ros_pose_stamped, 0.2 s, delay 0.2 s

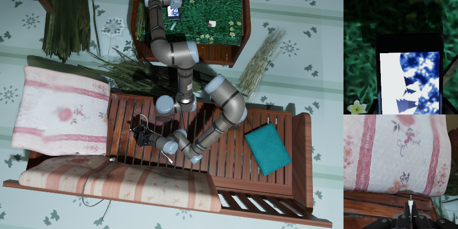R -201 414 255, 32 84 -44, 90 -12 42, 6. L 686 267 254, 7 2 -100, 19 -98 -1, 79. Camera -464 137 1750, 25 3 -97, 12 -99 0
right_pose: {position: {x: -0.2012, y: 0.4138, z: 0.2553}, orientation: {x: -0.562, y: -0.635, z: -0.495, w: 0.188}}
right_gripper: {position: 0.0055}
left_pose: {position: {x: 0.6857, y: 0.2669, z: 0.2542}, orientation: {x: -0.995, y: -0.094, z: -0.038, w: 0.006}}
left_gripper: {position: 0.0792}

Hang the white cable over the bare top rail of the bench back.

right_gripper: {position: 0.0000}
left_pose: {position: {x: 0.6861, y: 0.1094, z: 0.2166}, orientation: {x: -1.000, y: -0.001, z: -0.002, w: 0.005}}
left_gripper: {position: 0.0387}
